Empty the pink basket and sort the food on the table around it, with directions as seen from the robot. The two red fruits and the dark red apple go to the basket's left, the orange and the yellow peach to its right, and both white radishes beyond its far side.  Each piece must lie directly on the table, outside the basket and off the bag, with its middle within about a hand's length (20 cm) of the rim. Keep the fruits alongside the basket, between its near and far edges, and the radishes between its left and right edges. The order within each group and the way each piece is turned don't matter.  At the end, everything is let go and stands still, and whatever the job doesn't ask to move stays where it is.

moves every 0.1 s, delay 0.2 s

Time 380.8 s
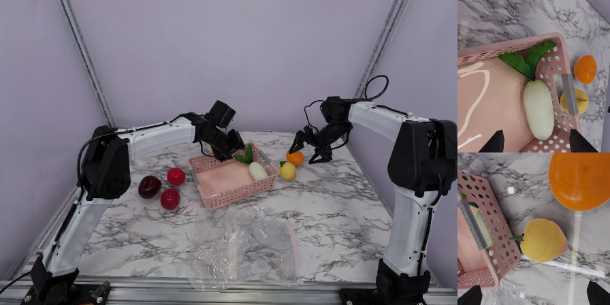C541 R568634400453587516587549495092 L516635399552575541578439514058

L523526478494493501500
L513526491495493502500
L506526499497494503500
L502524505498495504500
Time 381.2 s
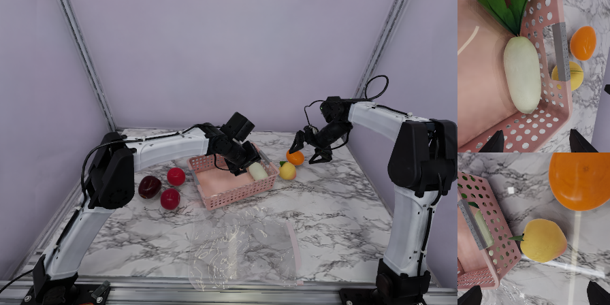C541 R568634400453587516587549495092 L526636388553576538576437519058

L501521507499496504500
L501520506499497504500
L501519505499498504500
L501519504499498504500
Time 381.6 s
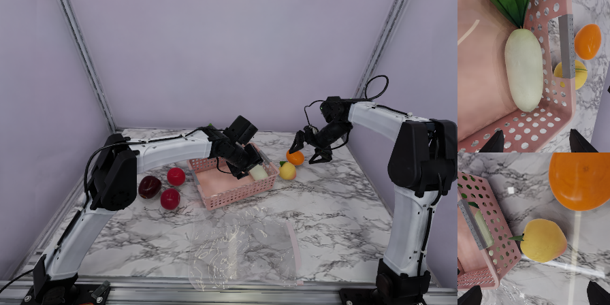C541 R568634400453587516587549495092 L527638387552576539575438522058

L501518504499498504500
L501518504499498504500
L500518503499499504500
L497514501499499504500
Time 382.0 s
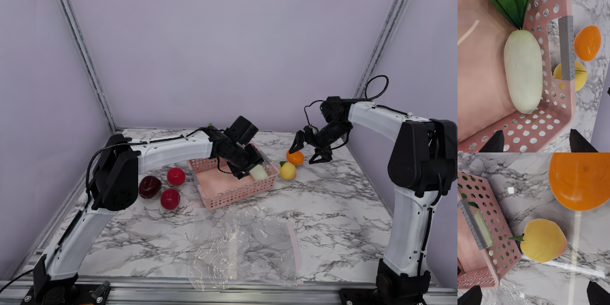C541 R568634400453587516587549495092 L527639388552576539575438523058

L496507500
L498500500
L499498500
L500497500
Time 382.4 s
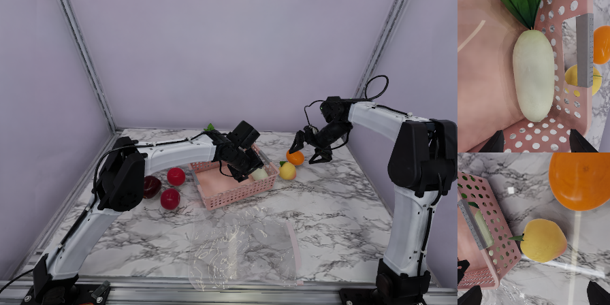C541 R568634400453587516587549495092 L527643388548578539577441524058

L500498500
L500498500
L501498500
L500498500
L500498500
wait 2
L503503502501500500500
L505506505502499501500
L509513509504499501500
L512521513505498503500
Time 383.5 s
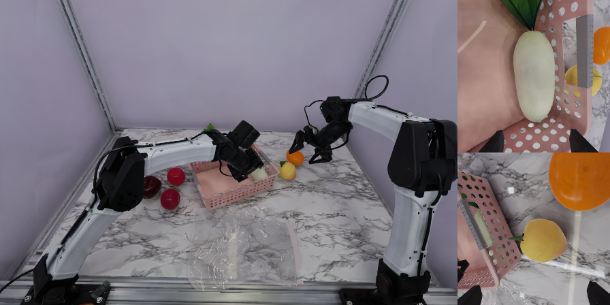C541 R568634400453587516587549495092 L527643389548578539577440524058

L512529514504498504500
L513530516504498503500
L511526514503499503500
L510522513503500502500
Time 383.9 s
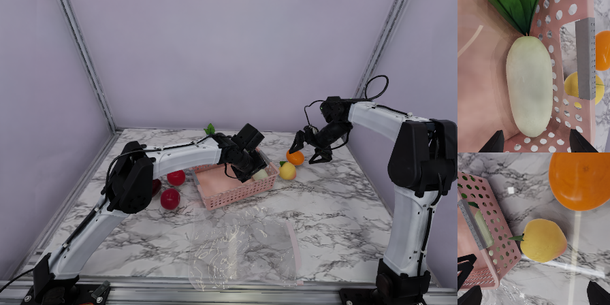C541 R568634400453587516587549495092 L531648392546578543577441524058

L509518512
L507519510
L504519508
L502519506500501503500
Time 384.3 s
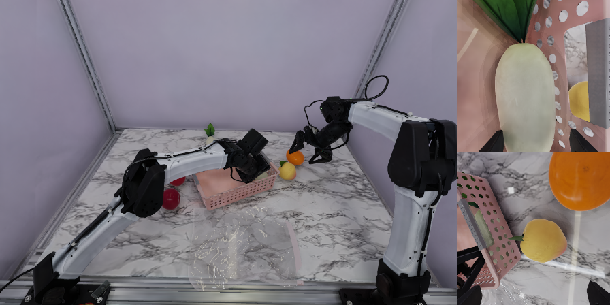C541 R568634400453587516587549495092 L535653396547576545576440523058

L500517505500501503500
L499514504500501503500
L498513503500501503500
L497512503500501503500
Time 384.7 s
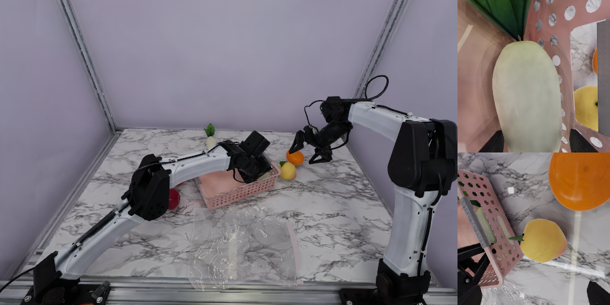C541 R568634400453587516587549495092 L536655397547576545576440523058

L497510503
L497509503
L497509502
L496510502
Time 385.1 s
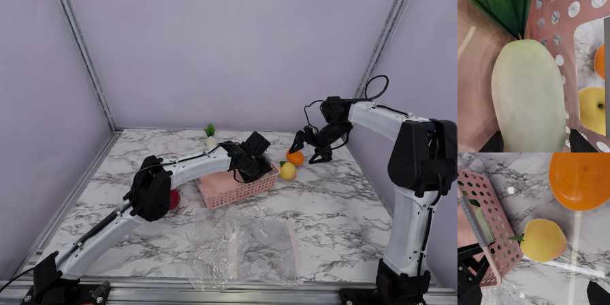C541 R568634400453587516587549495092 L536655397546576545576440523058

L497510502500500503495
L497509502500500502495
L498506501500500501492
L498502500500500501492
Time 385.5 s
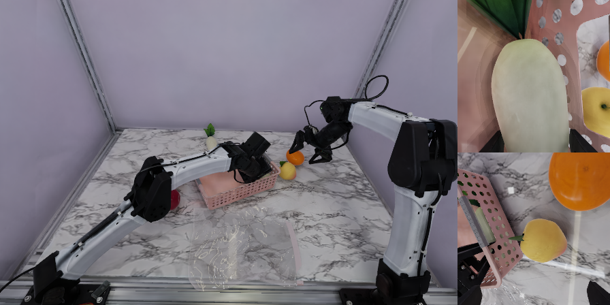C541 R568634400453587516587549495092 L536657397546577545578441522055

L498502499500500501492
L499501499499500501492
L498501500499499500492
L499501500499499500495
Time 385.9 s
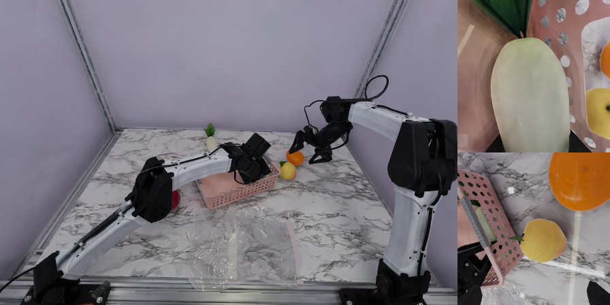C541 R568634400453587516587549495092 L536658397546577545578441522050

L499501499499500500495
L499501499499500500506
hold
hold
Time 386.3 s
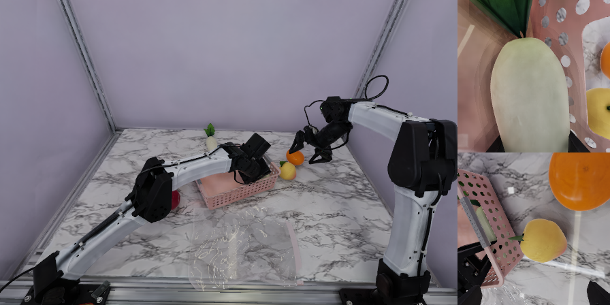C541 R568634400453587516587549495092 L536658397545577545578441522049

hold
L498488501501500499500
L496475502503500497500
L494454505505500494500
L492433508507500491500
L494422512509500489500
L497416515511500487500
L500425513510501487500
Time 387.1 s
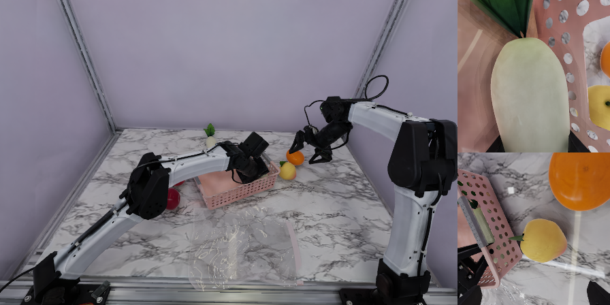C541 R568634400453587516587549495092 L534655397545577545578442522049

L502439509509501489500
L505454507507502491500
L506462506506502492500
L506464506506502492500
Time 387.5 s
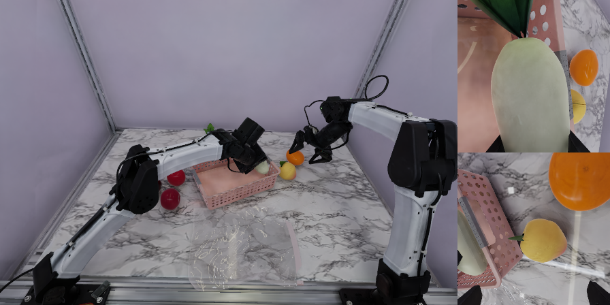C541 R568634400453587516587549495092 L532642399548573549575437520049

L506464506506502492500
L506464506506502492500
L506464506506502492500
L505465506506501493500
L505468505506501494500
L504476503504500495500
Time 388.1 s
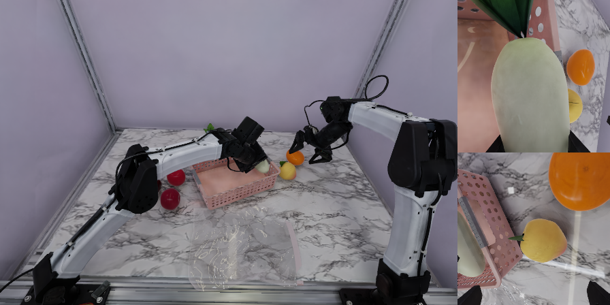C541 R568634400453587516587549495092 L532639400551571549573435519049

L503487502502500497500
L502497501
L501502500
L501504500
